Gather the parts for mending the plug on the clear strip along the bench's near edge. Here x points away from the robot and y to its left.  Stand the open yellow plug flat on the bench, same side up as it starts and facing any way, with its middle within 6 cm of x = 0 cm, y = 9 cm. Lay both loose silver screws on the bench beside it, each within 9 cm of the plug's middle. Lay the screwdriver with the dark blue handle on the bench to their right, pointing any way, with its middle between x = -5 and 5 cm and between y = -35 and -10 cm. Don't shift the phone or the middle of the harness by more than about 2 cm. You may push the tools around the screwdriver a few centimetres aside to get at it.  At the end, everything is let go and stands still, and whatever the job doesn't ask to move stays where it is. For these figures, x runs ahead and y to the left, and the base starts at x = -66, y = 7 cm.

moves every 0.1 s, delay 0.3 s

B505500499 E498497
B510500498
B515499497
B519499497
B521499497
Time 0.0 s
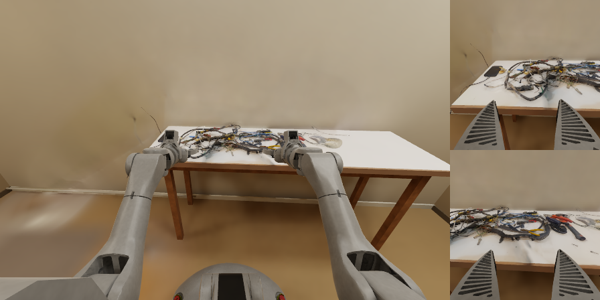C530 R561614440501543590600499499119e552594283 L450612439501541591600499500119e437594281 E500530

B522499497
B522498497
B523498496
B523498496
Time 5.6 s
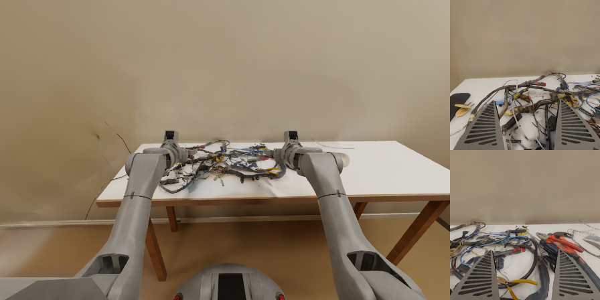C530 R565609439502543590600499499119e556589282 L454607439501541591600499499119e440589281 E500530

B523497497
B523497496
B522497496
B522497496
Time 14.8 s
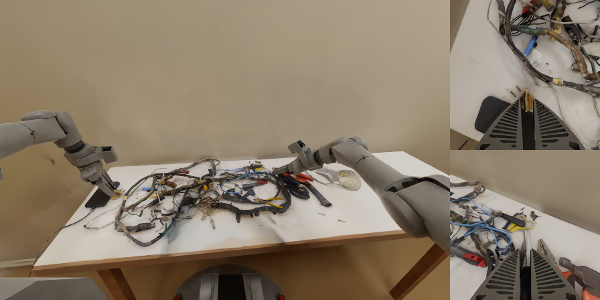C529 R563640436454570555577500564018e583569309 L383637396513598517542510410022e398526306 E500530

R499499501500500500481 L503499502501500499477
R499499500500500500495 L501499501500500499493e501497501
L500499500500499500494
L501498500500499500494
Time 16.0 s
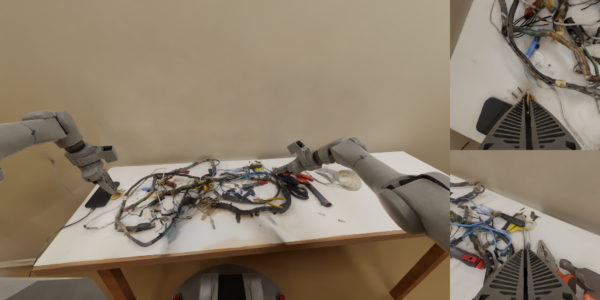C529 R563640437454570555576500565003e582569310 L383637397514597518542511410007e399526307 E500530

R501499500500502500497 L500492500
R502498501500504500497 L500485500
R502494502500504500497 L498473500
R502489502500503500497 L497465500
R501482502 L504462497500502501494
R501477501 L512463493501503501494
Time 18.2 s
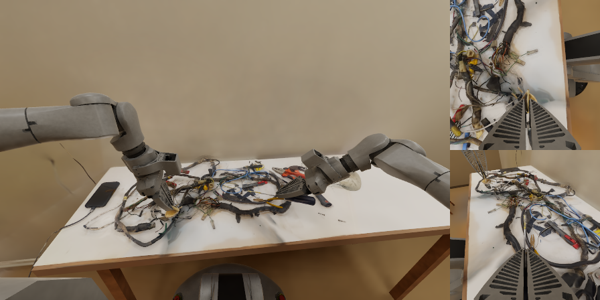C530 R551626376431570518525500597003e614572279 L458622358519597512508511401007e387517292 E500530

R498514487502494500497 L531522482500505500494
R498517491501497500497 L519525488500503500494e511511512
R499517495e504495499 L508523494e506507507
R499515499e504493502 L503517499
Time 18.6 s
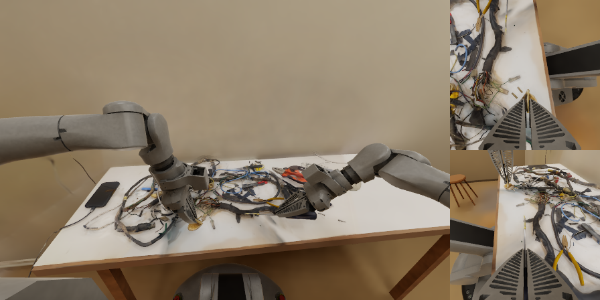C530 R548631360429570505507500600003e619569274 L477626348521597511498511401007e393521301 E500530

R502503507 L501512501
R500501506 L500511500
R498502503 L500508502
R498503502 L500507502
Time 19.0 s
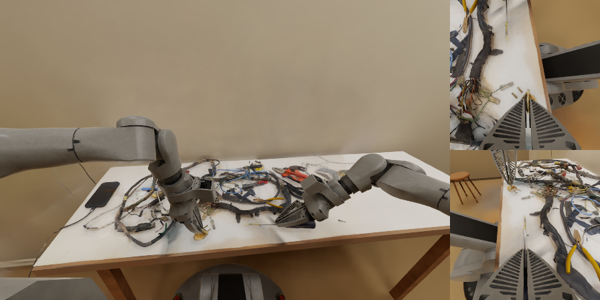C530 R548639357429571503505501600003e620569273 L480633346521597510497511401007e396524304 E500530

R498501502501500500521e503494503 L500504502500501500519
R499500502501500500521e504493503 L500502502500501500519
R500494505501500500517 L500500503501500500516
R499495504 L500500503
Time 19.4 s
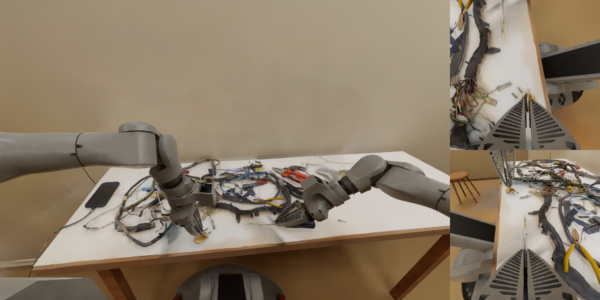C530 R548641358429570503505501600005e620569273 L480636345521597509497510401008e396526304 E500530

R499498502 L500500502
R499499500
R498499500
R498499500
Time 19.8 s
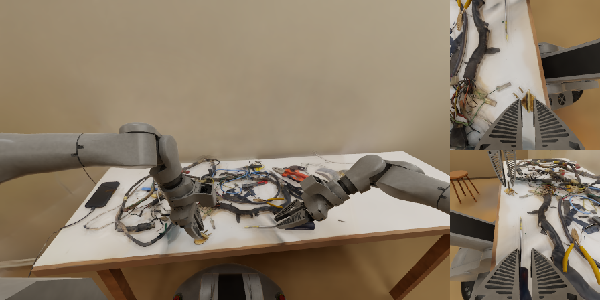C530 R548640359429571504505500600022e620567274 L481637345521597509496510401023e396526304 E500530

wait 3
R500492499500500500519 L499496500
R500485499500500500519 L498491500
R505477502500501499512 L497486499
R509473504499501498500 L496483498
R521478507494506490500 L496480496
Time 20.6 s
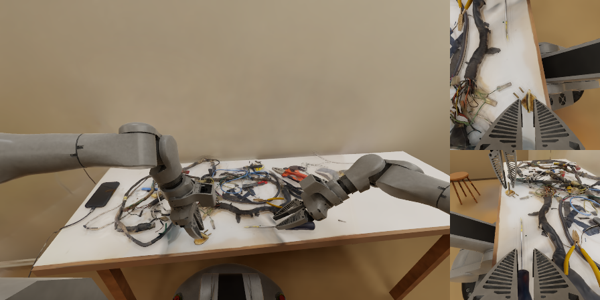C530 R547639358429570503505500600034e621566274 L480636346521597510496511401023e396526304 E500530

R531483511490510483500e506476518 L495478496
R537489513488511480480e501477526 L492476496
R539488517489512480480 L489474495
R537488519490512480490 L482475494e488477482
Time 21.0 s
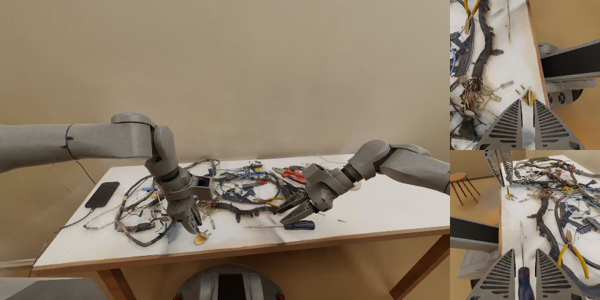C530 R552631358435576501510507599041e623561277 L479629345521597510496511401023e394522302 E500530

R534491517489511481500 L477477493e485477476
R536487523491512481500 L473481495
R537480530492512481500 L471488494
R534480528490513479500e470444554 L472496494
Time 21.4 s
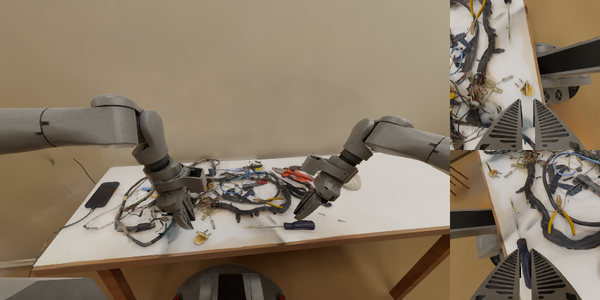C530 R566632358458590491529522593020e621553288 L473620343520597510496511401023e390516297 E500530

R533480529488514476500 L475500494
R533483533500507482500 L480502495
R530486534512498490500 L484502495
R532504516516494494500e527487476 L488502495
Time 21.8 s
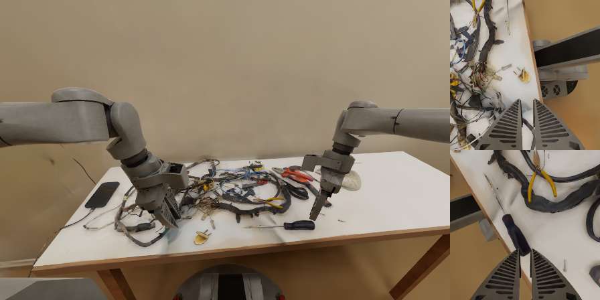C529 R581633360483595476551530581020e615537304 L463617341521597510496511401023e384512286 E500530

R534513510517493494500e533493467 L490502495
R519513508514493497500 L492502496
R510516504510495498500 L493503496
R505515503506497498500 L494503496
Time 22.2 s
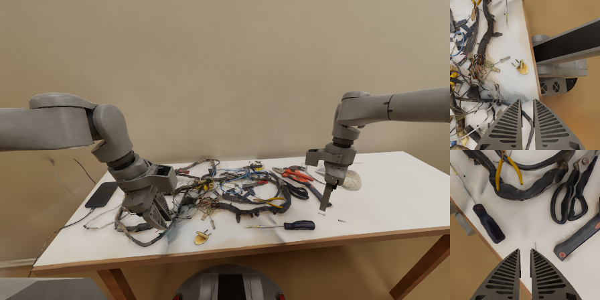C530 R593632369498599488553511584020e614528306 L457618340521597511497511401023e382512279 E500530

R502513501 L495502496
R501506502 L497502496
R500502502 L499502497
R500500504 L500501497
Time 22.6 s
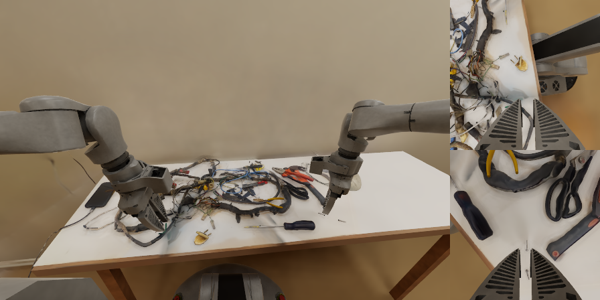C530 R597638370501600500549500587020e620529299 L454618339521597511497512401023e381512276 E500530

R500500504 L501501498
R500500504 L500501498
R500499504 L500501498
R500500502
R501500502
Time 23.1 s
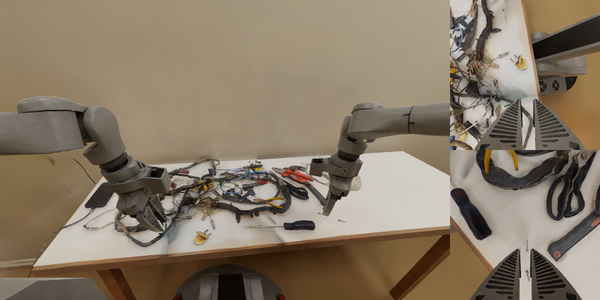C530 R597639370502600500549499587020e620530299 L453618339521597510497511401023e380512275 E500530

hold
hold
hold
hold
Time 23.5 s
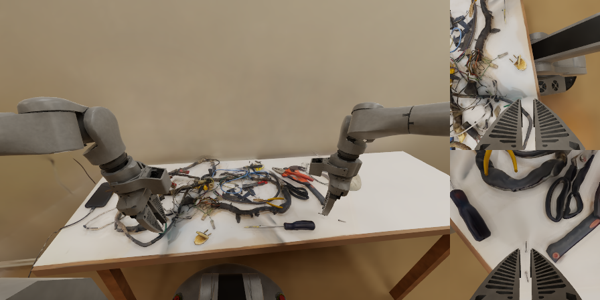C530 R597639371501600500548499588020e620530299 L454619339521597510496511401023e380512275 E500530

R501503500
R501507500
R501508500
R500508500
R499506500
R499505500
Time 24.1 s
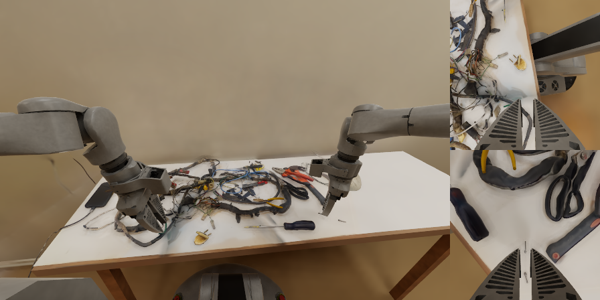C530 R598640371502600501548499588020e620531299 L454619339521597510496511401023e380512275 E500530

R498503499500500501495
R498502499500500501495
R498502499499501500492
R498502499
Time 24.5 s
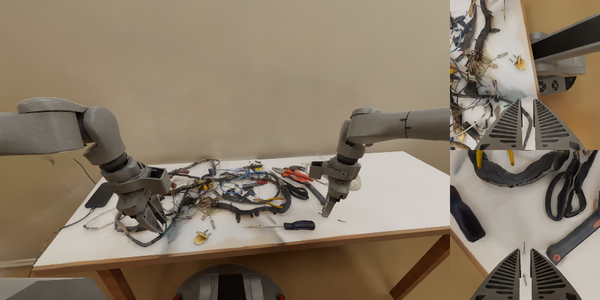C530 R598643371502600501548498588019e620532299 L453619339521597510496511401023e380512275 E500530

R498501498
R499501497
R499502497
R499502497
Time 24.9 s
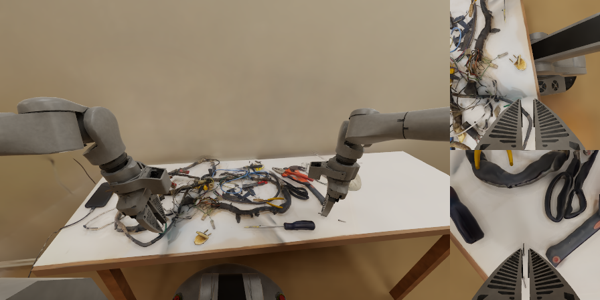C530 R598643372502600501548498588011e619532300 L453619339521597510496511401023e380512275 E500530

R499501499500500501489
R499501499500500501489
hold
hold
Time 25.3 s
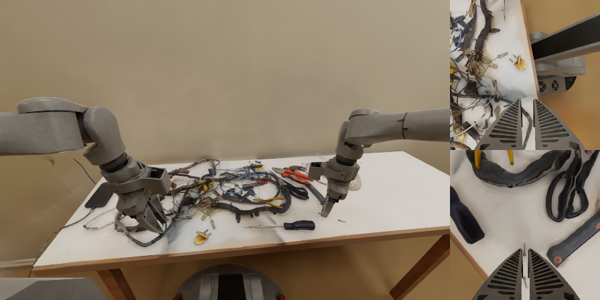C530 R598644371502600500548499588007e619532300 L453619339521597510496511401023e380512275 E500530

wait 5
R500489499
R500479499
R489469497
R480465495501498499497
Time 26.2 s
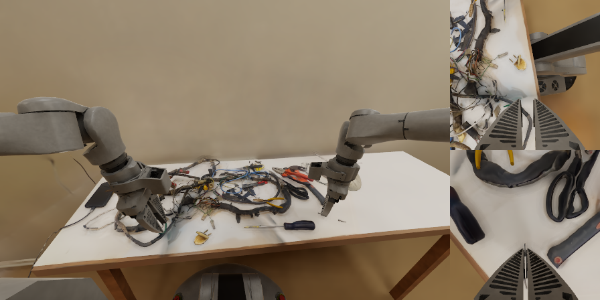C530 R597643371501600500548499587003e619532300 L453619339521597510496511401023e380512275 E500530

R459474489501496500497
R443485486501496501497
R437496482501495501497
R437502479500494501497
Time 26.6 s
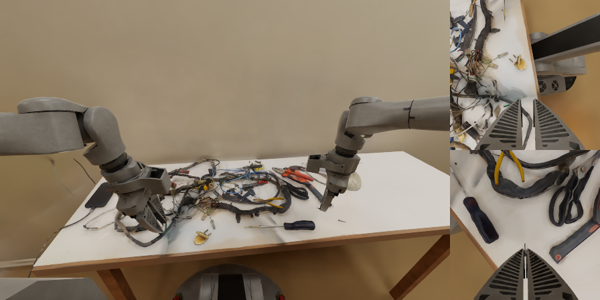C530 R591633369501600500547499588003e620528300 L453619339521597510496511401023e380512275 E500530

R437505477499494501497
R437505477499494501497
R437506476499494500497
R436507476499494500497
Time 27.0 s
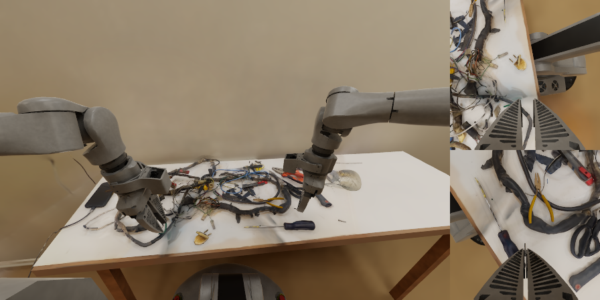C530 R566630364498600503542498591003e615529306 L454619339521597510496511401023e380512275 E500530

R437502484501494500497
R437500486502494501497
R437500485501494501497
R436501483501494501497e455498520
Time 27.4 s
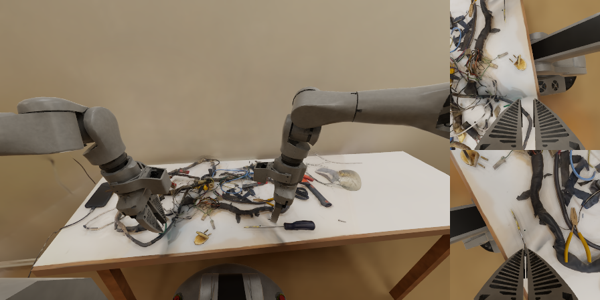C530 R540632355495600501536500593003e603532315 L454619339521597510496511401023e380512275 E500530

R441504484501494501497
R447506488501495501497
R461510491501496500497
R471515491e477493506
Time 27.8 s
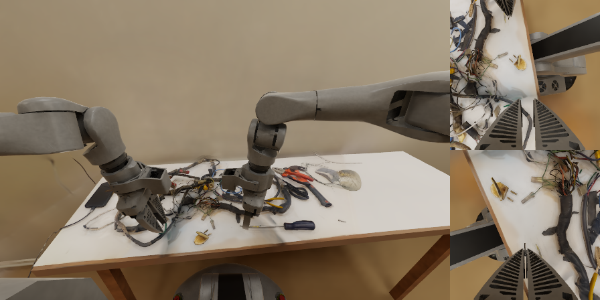C530 R519633349494600502530500595003e590532322 L454619339521597510496511401023e380512275 E500530

R485517493e487489504
R490510502
R496508502
R499509501
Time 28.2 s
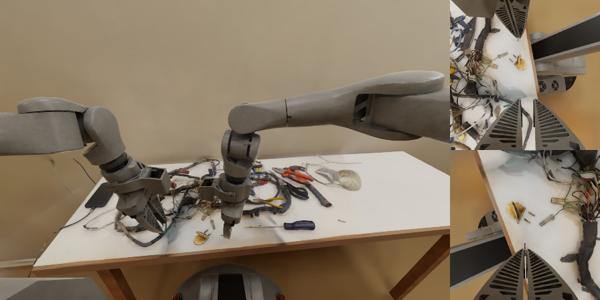C530 R503638344494600502525500597003e577533326 L454619339521597510496511401023e381512275 E500530

R501508500e499485501
R501507500e499480502
R496497504501499501514
R498497502501499501513
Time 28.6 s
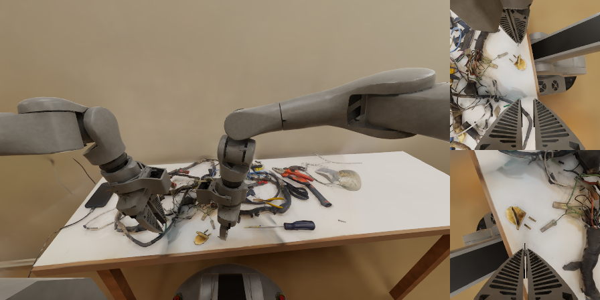C530 R501642344493600502525500597003e575531326 L454619339521597510496511401023e381512275 E500530

R501499501501499500511
R502500502
R502500503
R502500503
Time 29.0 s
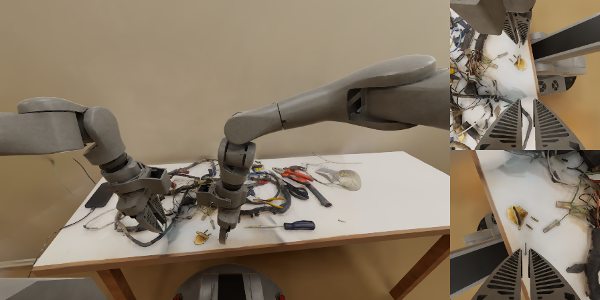C530 R500643344492600502525500597014e575527327 L454619339521597510496511401023e381512275 E500530

R501500503
hold
hold
hold
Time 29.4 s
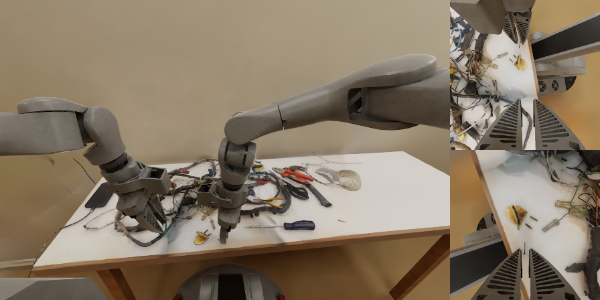C530 R500643344493600503525499597014e575527327 L454619339521597510496511401023e381512275 E500530

hold
R501488499
R501476499
R517469502499501499500
R532469506e524466494
R550477510500502499506e538469489
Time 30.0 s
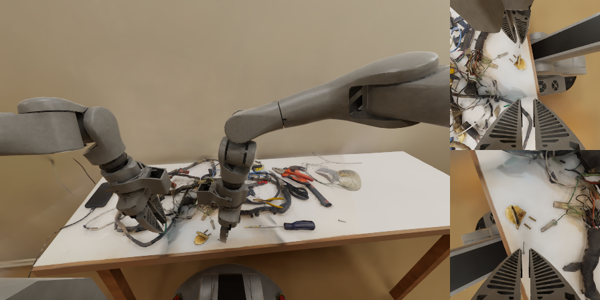C530 R500640345493600503524499597014e576525327 L454619339521597510496511401023e381512275 E500530

R558484516501502499506
R564492514
R566496512
R566497511499503499500
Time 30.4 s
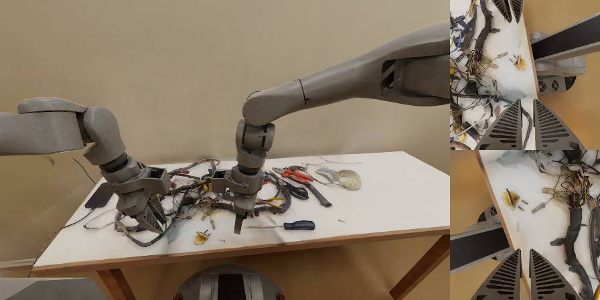C530 R515631347494600502525499597017e586516324 L454619339521597510496511401023e380512275 E500530

R563497512500503499500e538489473
R563497512e535489471
R561495513500502500500
R560495514
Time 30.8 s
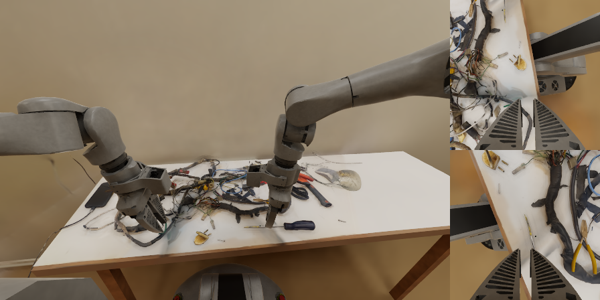C530 R541631351497600501526500597019e603513315 L454619339521597510496511401023e380512275 E500530

R561495515501502500500
R562495516501502500500
R562495516501502499500e521506473
R562497516e518510476
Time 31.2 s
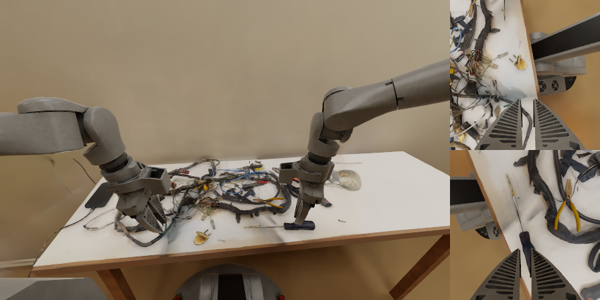C530 R567631355499600500527500596019e616510304 L453619339521597510496511401023e380512275 E500530

R563502511500503500500
R556505511500503500500
R549508511
R532514506
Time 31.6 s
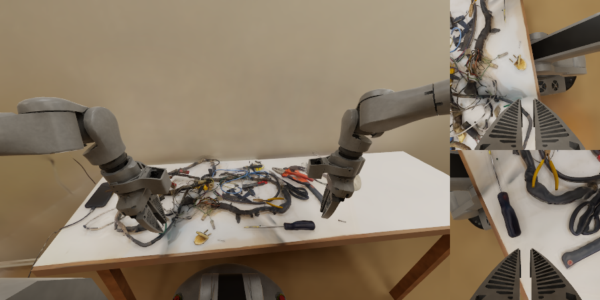C530 R592631361500600501528499596019e623511295 L453619339521597510496511401023e380512275 E500530

R518519501499502500500
R507518499
R502514500
R498508500
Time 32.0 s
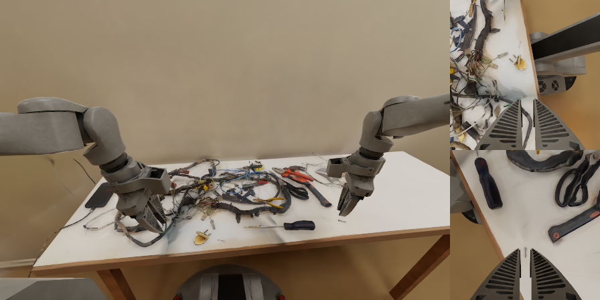C530 R609634364501600501530499595019e626514291 L453619339521597510496511401023e380512275 E500530

R498503501
R497500502
R497500502
R497500501
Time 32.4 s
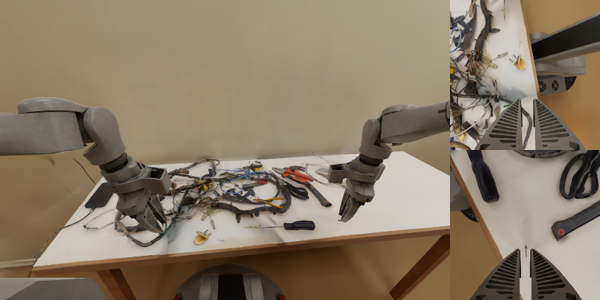C530 R611639364502600500530499595019e625516292 L453619339521597510496511401023e380512275 E500530

R497500501
hold
hold
hold
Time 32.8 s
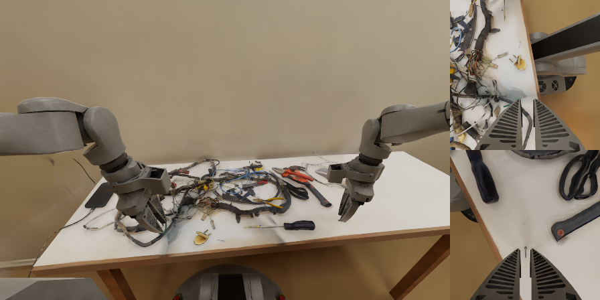C530 R610639364501600500530499595019e625516292 L453619339521597510496511401023e380512275 E500530

hold
R501504500
R501507500
R500509499
R499508500
R499506500
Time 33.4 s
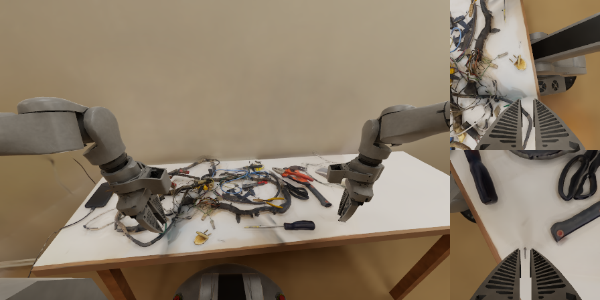C530 R610640364501600501531499595019e625516293 L453619339521597510496511401023e380512275 E500530

R499505500
R499503499500499500496
R499502499500499500495
R499502500500499500492
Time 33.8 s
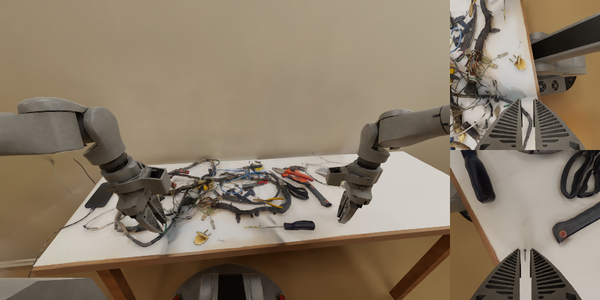C530 R610642364501600500531499595019e625518293 L453619339521597510496511401023e380512275 E500530

R500502499
R500502500
hold
hold
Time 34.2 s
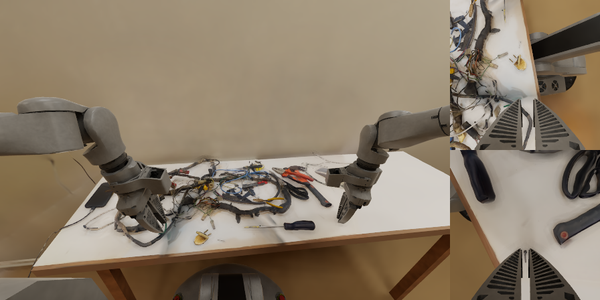C530 R610643364501600500531499595012e625518293 L453619339521597510496511401023e380512275 E500530

R500501500
R500501500500500500489
R500501500500500500489
hold
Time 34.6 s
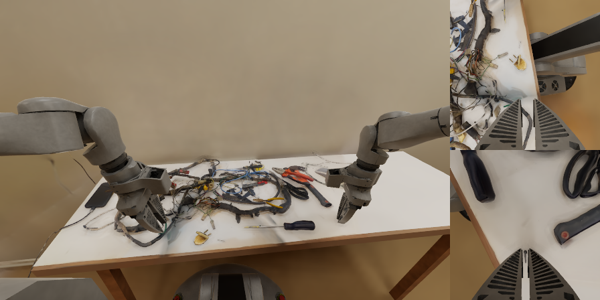C530 R610644364501600500531499595011e624518293 L453619339521597510496511401023e380512275 E500530

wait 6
R499490499
R499479499
R489469498
R479465497
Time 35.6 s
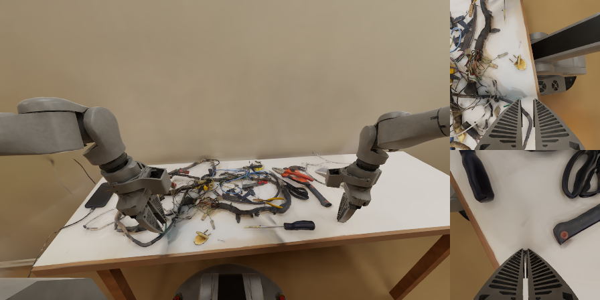C530 R610643365501600501531499595004e624518293 L453619339521597510496511401023e380512275 E500530

R458475495501499500496
R443487494
R436496492500498501496
R437502489e486508521
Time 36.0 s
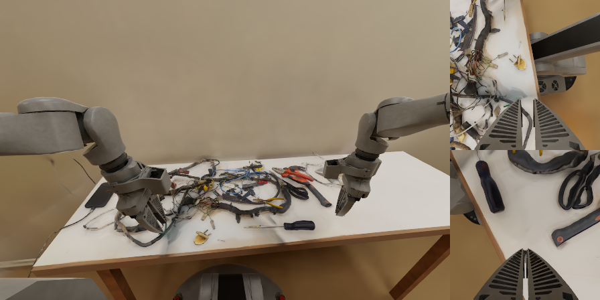C530 R605634364501600500531499595004e625514293 L453619339521597510496511401023e380512275 E500530

R437505487499498501496e484513523
R438509482
R438508484499499500496
R438507486499498500496
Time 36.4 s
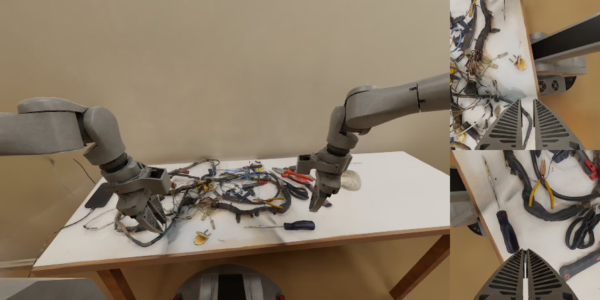C530 R577629363498600503529498596004e619513301 L453619339521597510496511401023e380512275 E500530

R438507486
R437506488499498500496
R438507488
R438507487499498500496
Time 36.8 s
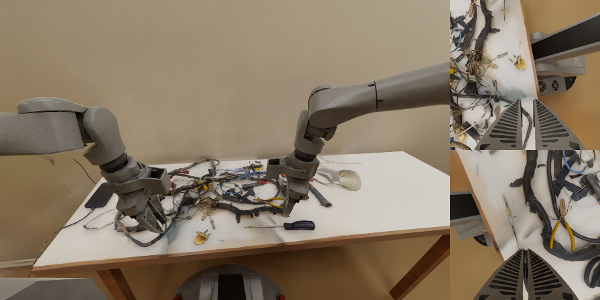C530 R550631359496600503528498596004e609517311 L453619339521597510496511401023e380512275 E500530

R437506488500498500496e453505521
R436506489500498501496e450501518
R441505493
R447506494
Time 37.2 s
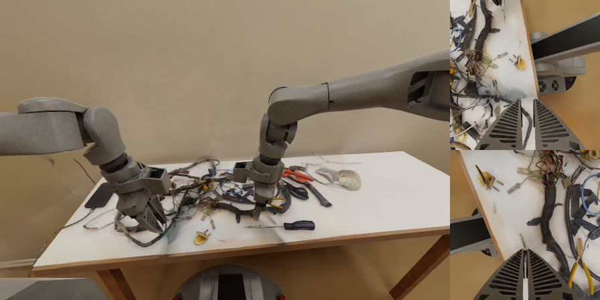C530 R524632356494600503527499596004e592522322 L454619339521597510496511401023e380512275 E500530

R460511494
R473515494500498500496e474498503
R485516496e485494501
R491512501
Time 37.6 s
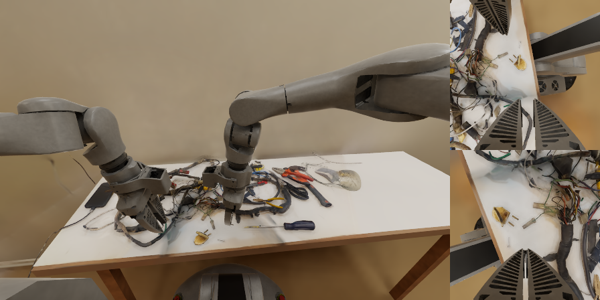C530 R502634353493600503526499597004e575524327 L454619339521597510496511401023e380512275 E500530

R497509501
R500509499
R502509500e497495500
R502507501e497492500
